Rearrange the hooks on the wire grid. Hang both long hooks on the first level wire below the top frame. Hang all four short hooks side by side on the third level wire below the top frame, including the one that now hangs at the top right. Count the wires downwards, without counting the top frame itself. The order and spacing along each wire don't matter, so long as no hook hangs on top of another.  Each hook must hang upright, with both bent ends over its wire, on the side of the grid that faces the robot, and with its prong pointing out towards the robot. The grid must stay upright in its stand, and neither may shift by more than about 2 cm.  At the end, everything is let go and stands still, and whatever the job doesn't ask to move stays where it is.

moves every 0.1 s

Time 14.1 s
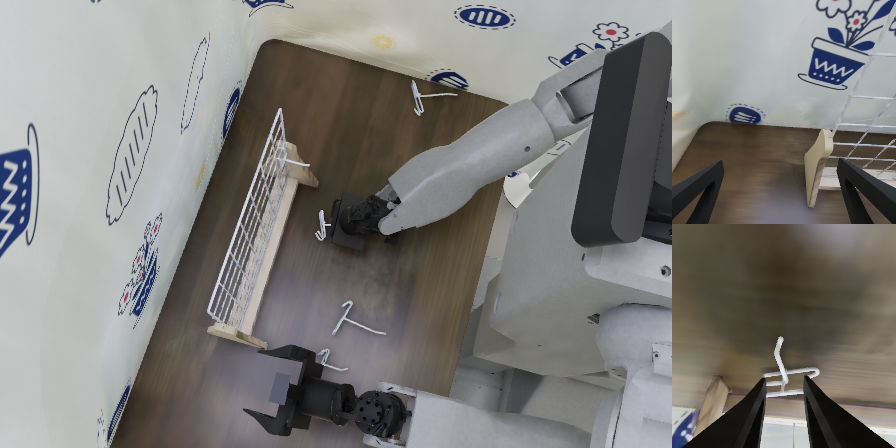C575 R497850344460590516478507403030e614779382 L466788263410538523524498597089e622776231

R498507502
R500506500
R500506499e494498506
R500507499e493498507
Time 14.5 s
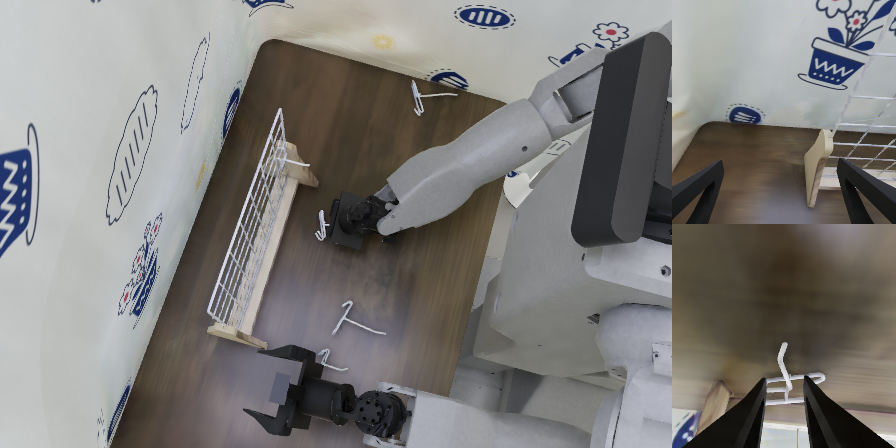C575 R496853344460590516478508403030e613779383 L466788263410538523524498597089e622776231

R499506502
R499506504
R499507501
R499507500
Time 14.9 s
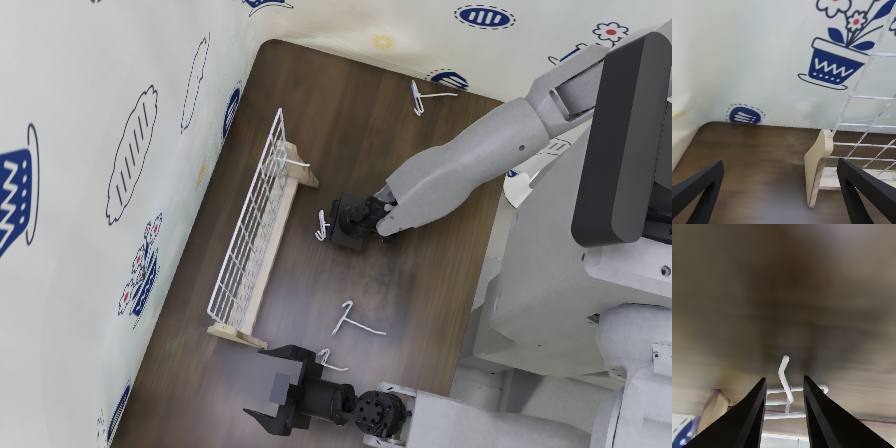C575 R496855345461590517477508403030e612778384 L466788263410538523524498597089e622776231

R499507499
R500508499
R500500500
hold
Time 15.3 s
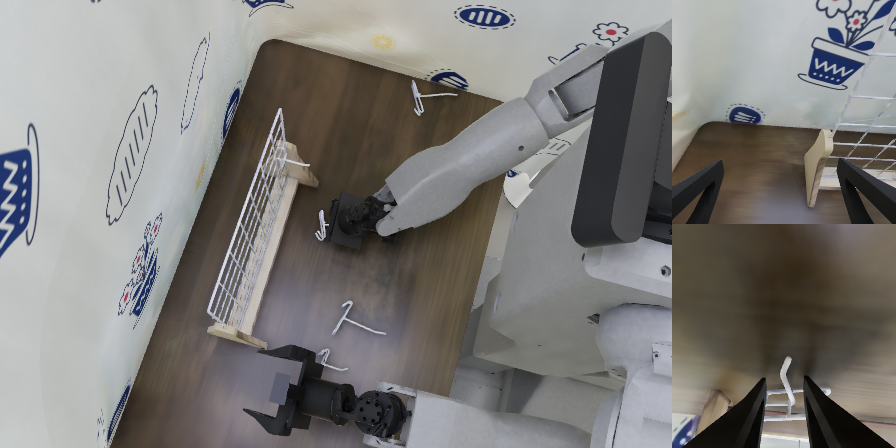C575 R496855345460590517478508403030e611778384 L466788263410538523524498597089e622776231

hold
R501502498
R500501498500500500471
R500500499500500500471
R500501500500500500485
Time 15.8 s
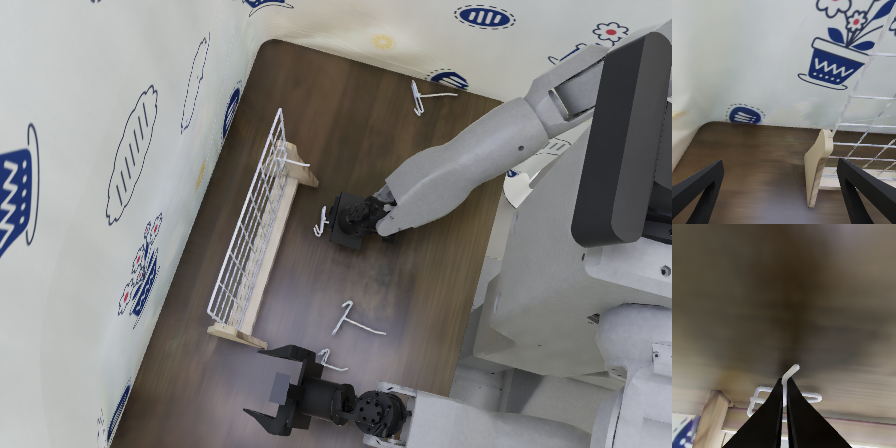C575 R496855345460590517478509403003e611778384 L466788263410538523524498597089e622776231

hold
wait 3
R500492499
R500485499
R503482509501508500498
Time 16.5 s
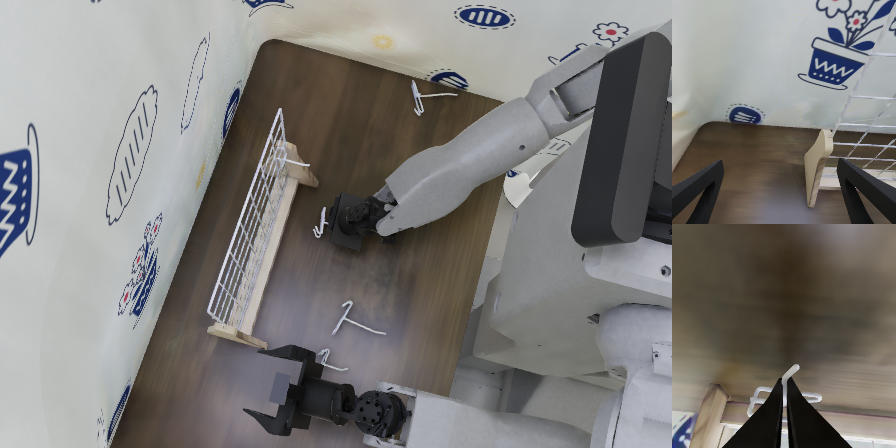C575 R496852345460590517476508403003e612779383 L466788263410538523524498597089e622776231

R506484520502516499498
R512493529502524498498
R516500527500527498498
R519503528499526499498e514503485
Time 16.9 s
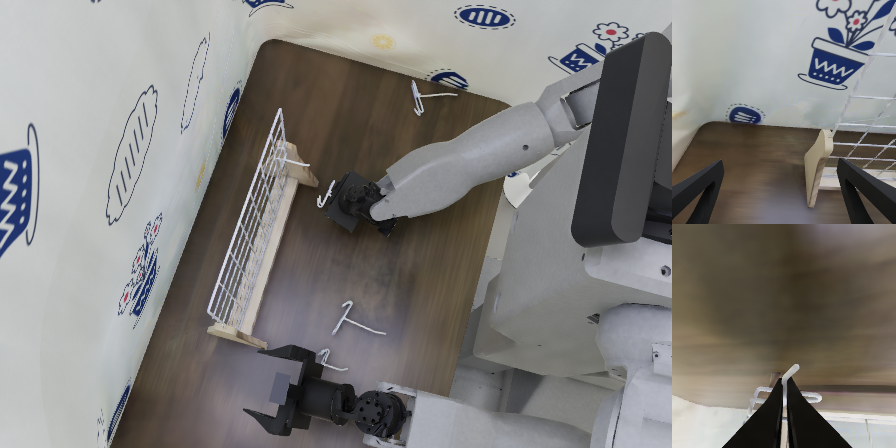C575 R499848358470590531445511417003e616780377 L466788263410538523524498597089e622776231

R519503529499524500498e513501491
R518506529499520501498
R516509528499516502498
R512515512499508501498
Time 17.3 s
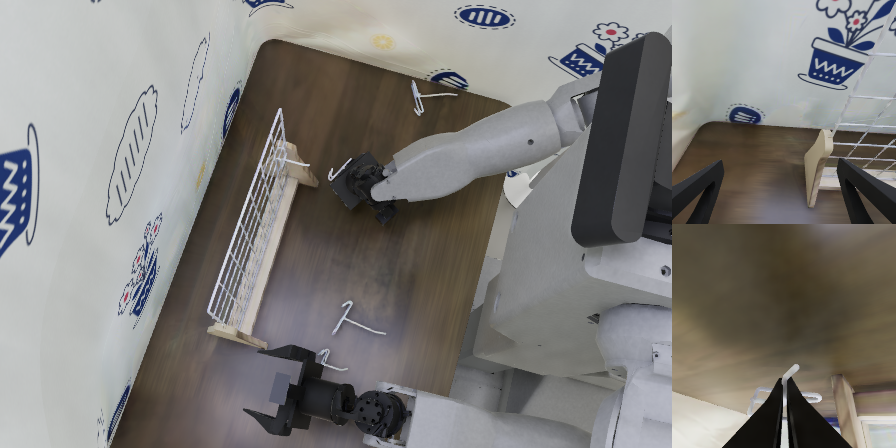C575 R504850369476590538426508433003e620780375 L466788263410538523524498597089e622776231

R507519502
R502512497500500500528
R500503498500500500528
R500499500500500500520
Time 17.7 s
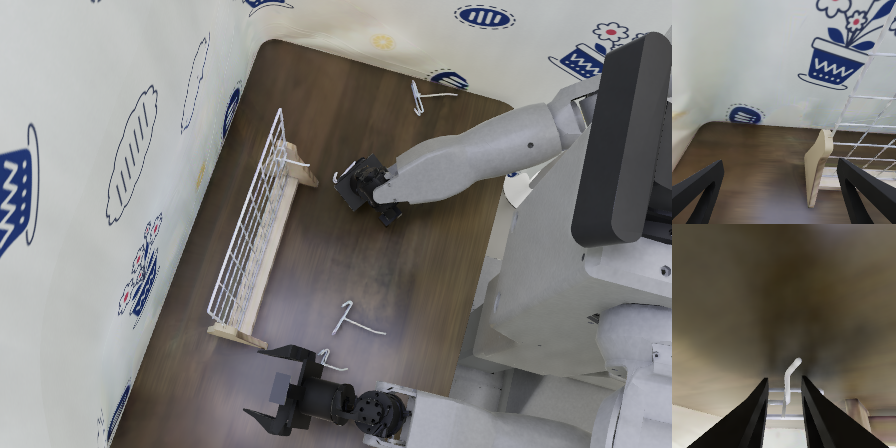C575 R507855370478590538424509435028e621781374 L466788263410538523524498597089e622776231

hold
hold
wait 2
R500494500502500505500
R500488500504500510500
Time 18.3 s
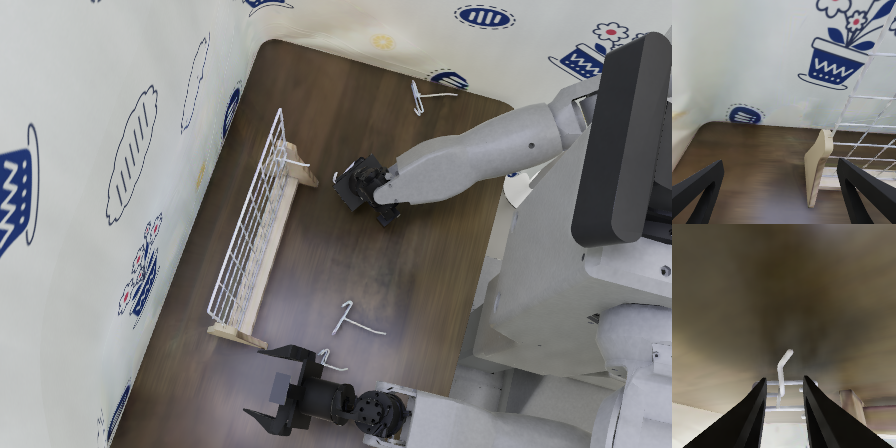C575 R505853370473588539424505436029e622780374 L466788263410538523524498597089e622776231

R504492499504500511500
R508501500504500510500
R507503501504501507500
R505502501503501505500
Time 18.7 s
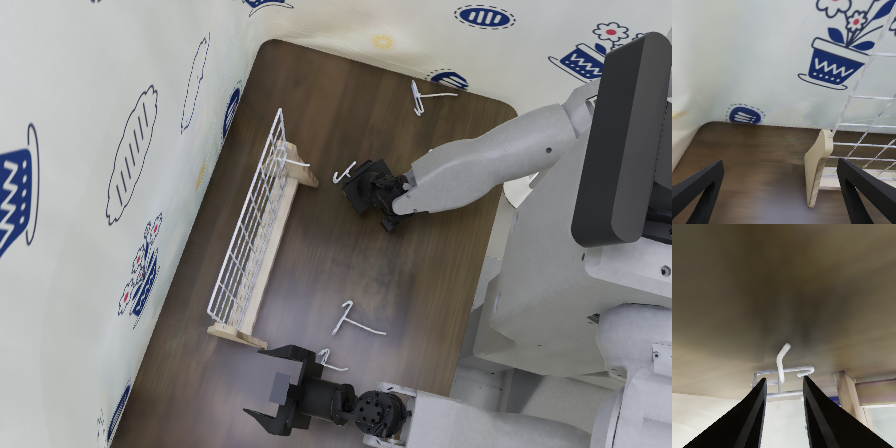C575 R506851369462582543423498436029e628779375 L466788263410538523524498597089e622776231

R502500501502500503500
hold
R501500502
hold
